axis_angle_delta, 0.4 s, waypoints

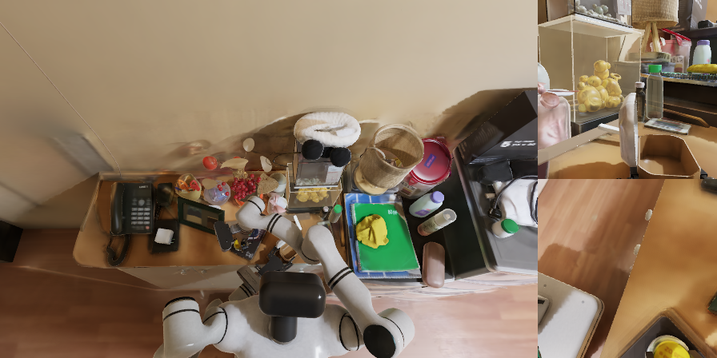R 276 160 47, -9 19 -98, 91 42 0, 39. L 249 -20 17, 71 -68 -18, -69 -72 0, 60. Camera 23 34 1190, 42 2 -91, 5 -100 0

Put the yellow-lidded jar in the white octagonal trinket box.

right position: 0.0 0.0 2.3; rotation: 0.02 0.00 -1.00 4.6; gripper: 3.3
left position: 0.0 0.1 0.0; rotation: 0.45 -0.88 0.17 0.1; gripper: 1.8
